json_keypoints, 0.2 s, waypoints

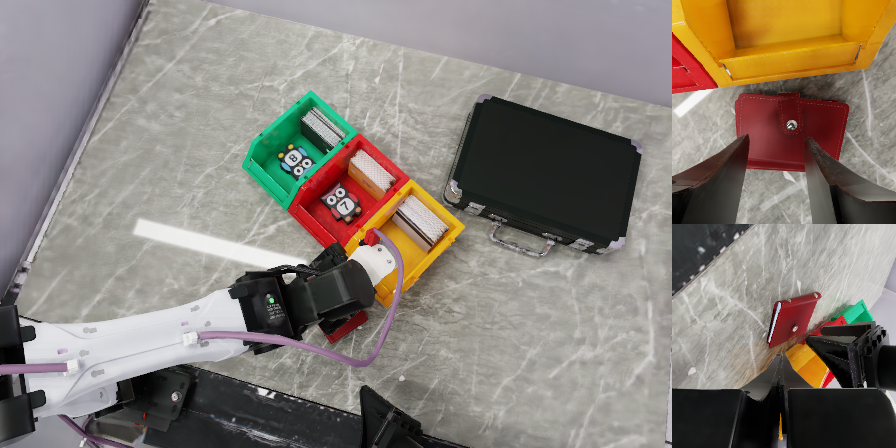R 83 -65 91, 21 72 -66, 19 63 75, 0. L 227 19 62, 44 -31 -84, -60 -80 -2, 46. Camera 143 -4 766, 26 7 -96, 27 -96 0
{"right": {"points": [57.2, -151.9, 169.5, 80.9, -71.5, 83.1, 84.7, -58.9, 98.2]}, "left": {"points": [174.1, 57.1, 162.9, 207.1, -7.1, 61.5, 246.9, 45.8, 62.5]}}

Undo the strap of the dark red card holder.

{"right": {"points": [56.7, -148.8, 171.1, 79.1, -66.6, 86.1, 82.5, -54.1, 101.3]}, "left": {"points": [175.9, 49.8, 155.6, 206.9, -17.7, 55.8, 248.5, 33.2, 56.0]}}
